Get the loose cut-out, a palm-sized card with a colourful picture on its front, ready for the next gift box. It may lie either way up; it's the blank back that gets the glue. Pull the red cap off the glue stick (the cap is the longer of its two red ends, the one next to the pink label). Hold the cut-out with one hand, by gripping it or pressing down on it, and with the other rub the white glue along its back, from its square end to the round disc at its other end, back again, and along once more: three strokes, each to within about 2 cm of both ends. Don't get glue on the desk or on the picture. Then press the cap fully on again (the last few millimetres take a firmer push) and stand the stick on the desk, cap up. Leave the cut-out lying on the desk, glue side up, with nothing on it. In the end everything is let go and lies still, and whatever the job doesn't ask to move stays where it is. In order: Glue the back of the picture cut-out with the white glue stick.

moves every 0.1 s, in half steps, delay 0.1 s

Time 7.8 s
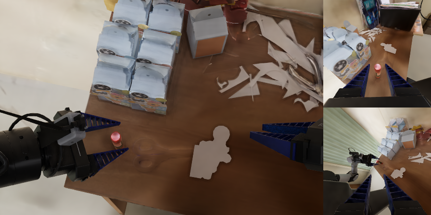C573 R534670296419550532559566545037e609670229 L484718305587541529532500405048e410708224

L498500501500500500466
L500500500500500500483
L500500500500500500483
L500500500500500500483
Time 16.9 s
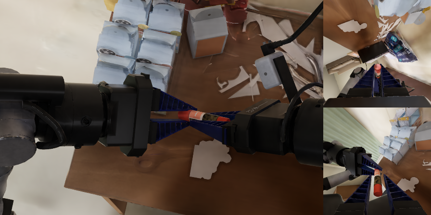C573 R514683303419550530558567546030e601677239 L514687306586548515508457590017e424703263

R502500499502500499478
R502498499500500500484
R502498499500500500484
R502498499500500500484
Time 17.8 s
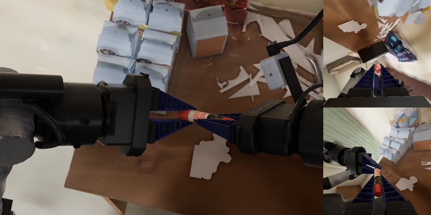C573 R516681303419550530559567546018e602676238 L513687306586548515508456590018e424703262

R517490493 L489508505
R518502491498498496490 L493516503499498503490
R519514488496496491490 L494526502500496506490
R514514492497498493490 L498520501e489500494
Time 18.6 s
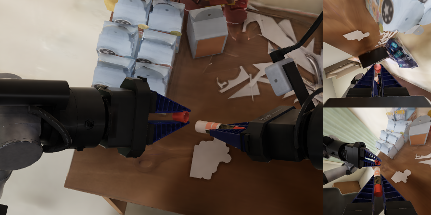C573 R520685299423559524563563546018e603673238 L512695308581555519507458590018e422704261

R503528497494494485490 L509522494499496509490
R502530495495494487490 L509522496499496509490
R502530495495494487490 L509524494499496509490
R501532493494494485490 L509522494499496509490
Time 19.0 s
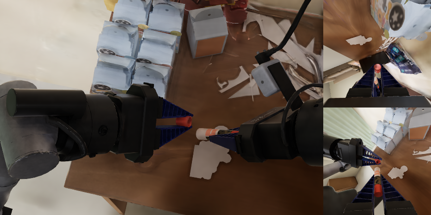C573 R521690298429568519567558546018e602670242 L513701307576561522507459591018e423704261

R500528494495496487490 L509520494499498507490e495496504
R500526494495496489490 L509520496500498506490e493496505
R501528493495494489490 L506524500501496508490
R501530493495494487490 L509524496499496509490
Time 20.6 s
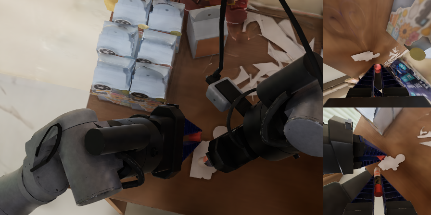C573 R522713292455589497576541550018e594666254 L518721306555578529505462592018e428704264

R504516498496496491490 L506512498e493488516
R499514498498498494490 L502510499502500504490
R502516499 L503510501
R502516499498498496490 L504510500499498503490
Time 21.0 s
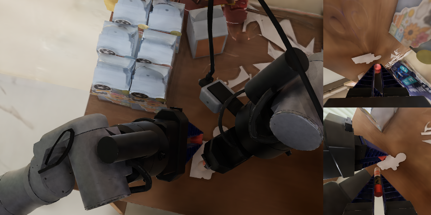C573 R522716292460591493577538551018e593663257 L518724305551580531504462592018e428702265

R501516497e500486504 L504510498
R501514497498498496490e500482506 L504508498
R504512498 L502508499e491494506
R502510499498498496490 L501510497e490492508
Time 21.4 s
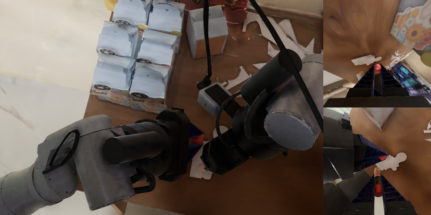C573 R522719291461592492577537552018e593661257 L519726305550581531504462592017e428702266

R502510499 L502508499501500502490
R502510499 L504506498
R502512499498500496490 L502506499
R501514497 L502506499498498501490
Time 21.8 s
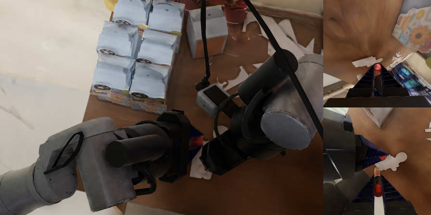C573 R522720291463592491577536552018e592661258 L519727305549581531504462592017e427702266

R502512499498498496490 L502508499
R502510499e496488506 L504508498
R502510499498498496490e498488505 L504506498
R502510499 L504508498501500502490
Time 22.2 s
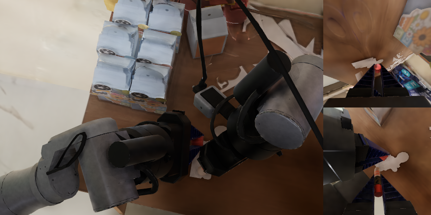C573 R522722291464593490577536552018e591661258 L519729305549582531504462593017e427702266

R500508500 L502508499
R502506499 L501502497
R502504499
R502504499
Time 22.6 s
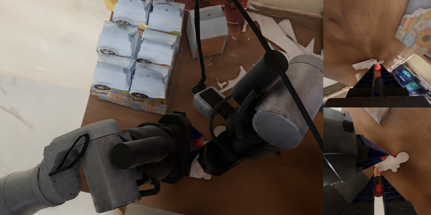C573 R522723291465593489577535552018e591661259 L519730305548582531504462593017e427702266

R502504499
R502504499
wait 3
R500504500 L500504500
R500508500 L497506499
R499510498 L497508499
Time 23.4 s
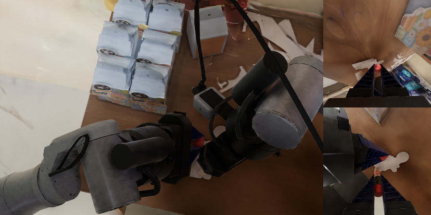C573 R522724291465593489578535553018e591661258 L519730305548582532504462592017e427702266

R499510498 L496508500
R497506499 L496506500
R497506499 L498508501
R498506501 L500510500
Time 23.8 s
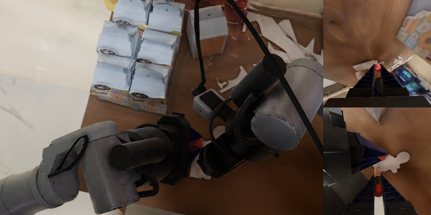C573 R522725290465593489578535553018e591662258 L519731305548582531504462592017e427703265

R500506500 L498512501
R500506500 L498510501
R500508500 L498510501
R498506501 L497512499
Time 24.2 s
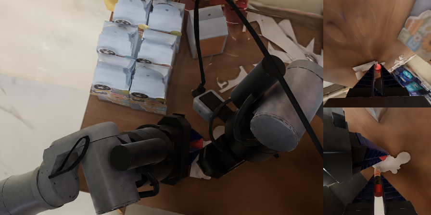C573 R522727290465593489578535553018e591662258 L519732305548582532504462592017e426703264

R497506499 L497508499
R498508501 L498506501
R498506501 L497506499
R499506498 L496506500
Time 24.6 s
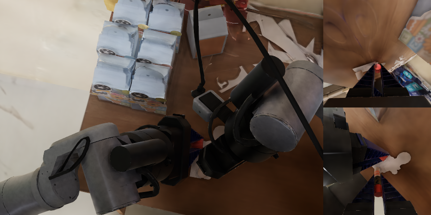C573 R522727291465593489577535553018e591663258 L519733305549581532504462592017e426703264

R499506498 L496506500
R499506498 L497506499
R500506500 L497504499
R500506500 L497504499
R499506498 L497504499
R499506498 L497504499
R499506498 L497504499
R499506498 L497504499
R500506500 L497504499
R500506500 L497504499
R499506498 L497504499
R501504502 L497506499
R502502506 L497506499
R505502511 L497506499
R508502514 L497506499
R510502515 L497506499
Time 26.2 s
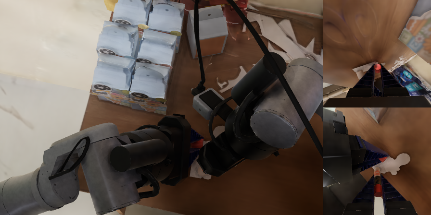C573 R522727292465593489577536553018e591663258 L519733305549581532504462592017e426703264

R510502515 L497506499
R509502516 L497506499
R509502516 L497506499
R510502515 L497506499
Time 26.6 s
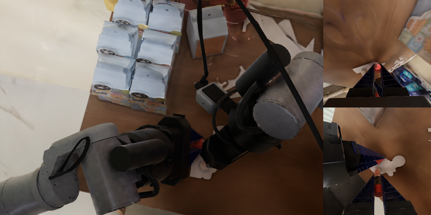C573 R523727294465593489577536553018e590662259 L519733305549581532504462592017e426703264

R510502515 L497506499
R510502515 L497506499
R509502516 L497506499
R509502516 L497506499
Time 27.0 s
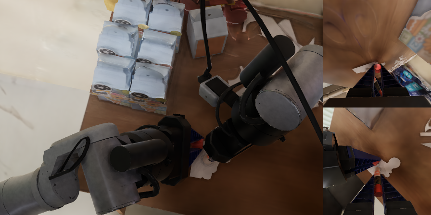C573 R525727297465593489577536553018e589662260 L519733305549581532504462592017e426703264

R509502516 L497506499
R510502513 L497506499
R510502513 L497506499
R510502515 L496506500
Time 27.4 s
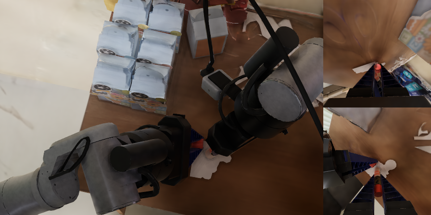C573 R526727300465593489577536553018e588662261 L519733305549581532504462592017e426703264

R510502515 L496506500
R510502515 L497506499
R508502514e495486509 L497506499
R508502514e495486509 L496506500
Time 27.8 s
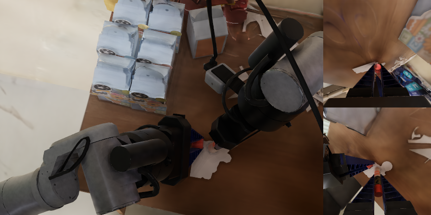C573 R527727303465593489577536553018e587661262 L519733305549581532504462592017e426703264

R510502515 L496506500
R510502515 L497506499
R508502514 L497506499
R508502514 L496506500
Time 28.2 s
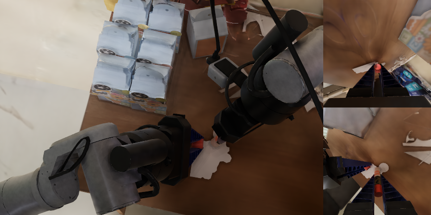C573 R529727306465593489577536553018e586659263 L519733305549581532504462592017e426703264

R508502514 L496506500
R510502515 L497506499
R510502515 L497506499
R510502513 L496506500
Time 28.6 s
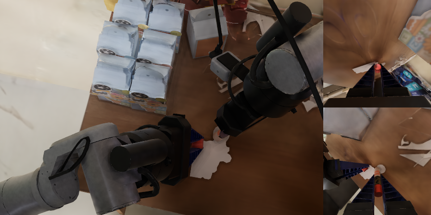C573 R530727308465593489577536553018e584659264 L519733305549581532504462592017e426703264

R508502514 L496506500
R509502516 L497506499
R510502515 L497506499
R509502511 L496506500
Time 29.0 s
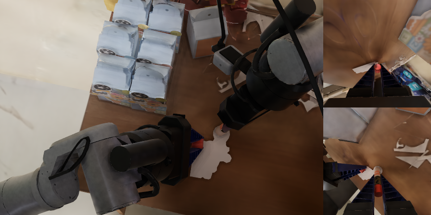C573 R531727311465593489577536553018e582658265 L519733305549581532504462592017e426703264

R506502509 L496506500
R503502501 L497506499
R500502494e504488500 L497506499
R497502488e507490497 L496506500
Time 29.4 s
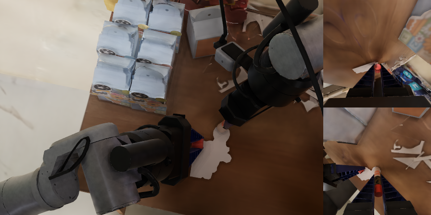C573 R532727312465593489577535553018e582658266 L519733305549581532504462592017e426703264

R496502484 L496506500
R494502485 L497506499
R496502484 L497506499
R496502484 L496506500
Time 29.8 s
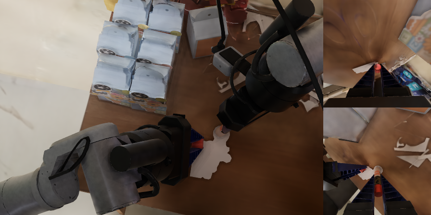C573 R531727310465593489578535553018e584657265 L519733305549581532504462592017e426703264

R494502485 L496506500
R494502485 L497506499
R494502485 L497506499
R494502485 L496506500
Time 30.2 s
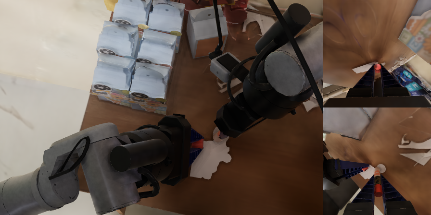C573 R530727307465593489578535553018e585657264 L519733305549581532504462592017e426703264

R494502485 L496506500
R494502485 L497506499
R494502485 L496506500
R496502484 L496506500
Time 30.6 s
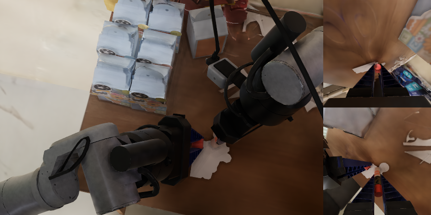C573 R528727305465593489578535553018e587658263 L519733305549581532504462592017e426703264

R496502484 L497506499
R494502485 L497506499
R494502485 L496506500
R494502485 L496506500
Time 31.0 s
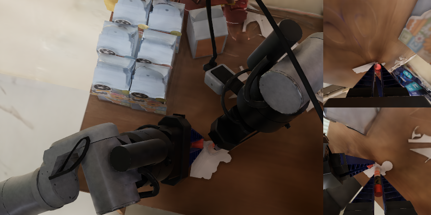C573 R527727302465593489578535553018e588658262 L519733305549581532504462592017e426703264

R496502484 L497506499
R496502484 L497506499
R494502485 L496506500
R494502485 L496506500
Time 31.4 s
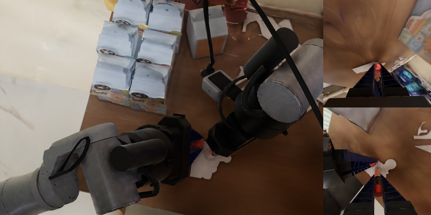C573 R526727299465593489578535553018e589658261 L519733305549581532504462592017e426703264

R494502485 L497506499
R497502486 L497506499
R496502484 L496506500
R494502485 L496506500
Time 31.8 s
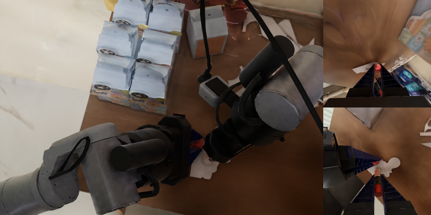C573 R525727297465593489578535553018e590658260 L519733305549581532504462592017e426703264

R494502485 L496506500
R498502490 L496506500
R499502492 L497506499
R496502491 L497506499
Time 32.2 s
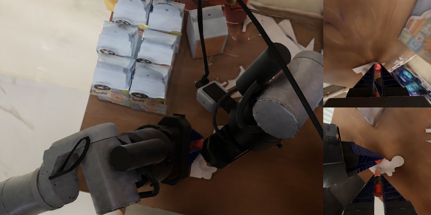C573 R524727294465593489577535553018e591658260 L519733305549581532504462592017e426703264

R495502489 L496506500
R498502490 L496506500
R498502490 L497506499
R498502490 L497506499
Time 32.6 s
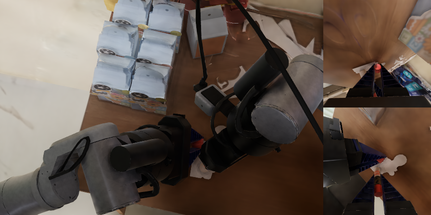C573 R523727293465593489577535553018e591658259 L519733305549581532504462592017e426703264

R497502493 L496506500
R497502493 L496506500
R496502491 L496506500
R498502490 L496506500
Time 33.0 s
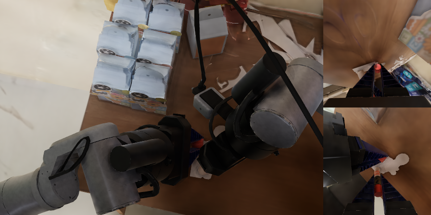C573 R522727292465593489578535553018e592658259 L519733305549581532504462592017e426703264

R499502492 L496506500
R499502492 L496506500
R499502492 L496506500
R500506496 L496506500
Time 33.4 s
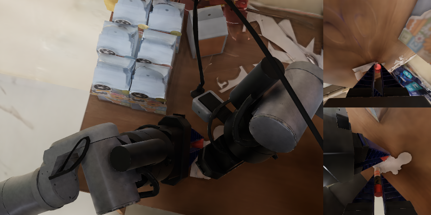C573 R522727290465593489577535553018e592658259 L519733305549581532504462592017e426703264

R499508498 L496506500
R499508498 L496506500
R501508497 L496506500
R501508497 L496506500
R501508497 L496506500
R501508497 L496506500
R501508497 L496506500
R501508497 L496506500
R501506497 L496506500
R501506497 L496506500
R501508497 L496506500
R501508497 L496506500
R501508497 L496506500
R501506497 L496506500
R503504501 L496506500
R503502503 L496506500
R506502509 L496506500
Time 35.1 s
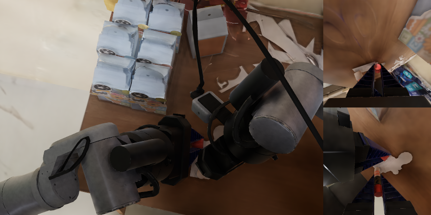C573 R522727290465593489577535553018e592659259 L519733305549581532504462592017e426703264

R507502512 L496506500
R508502514 L496506500
R508502514 L496506500
R510502515 L496506500
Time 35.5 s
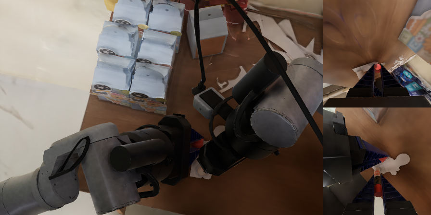C573 R522727292465593489577536553018e591658259 L519733305549581532504462592017e426703264

R510502513 L496506500
R510502513 L496506500
R508502514 L496506500
R508502514 L496506500
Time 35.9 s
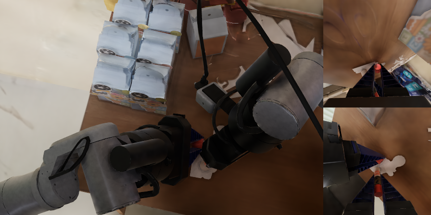C573 R523727294465593489577536553018e591658260 L519733305549581532504462592017e426703264

R510504513 L496506500
R510502513 L496506500
R510502513 L496506500
R510502513 L496506500
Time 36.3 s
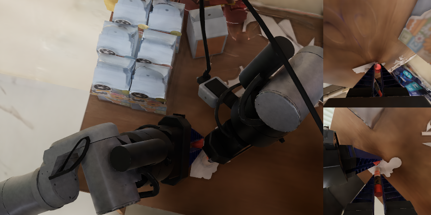C573 R524727297465593489577536553018e590658260 L519733305549581532504462592017e426703264

R508502514 L496506500
R508502514 L496506500
R510502513 L496506500
R510502513 L496506500
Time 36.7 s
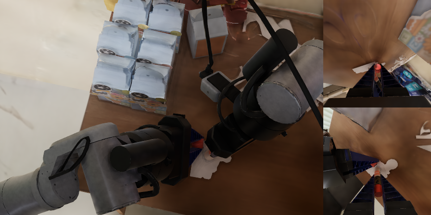C573 R526727299465593489577536553018e589658261 L519733305549581532504462592017e426703264

R510502513 L496506500
R508502514 L497506499
R508502514 L496506500
R510504513 L495506498
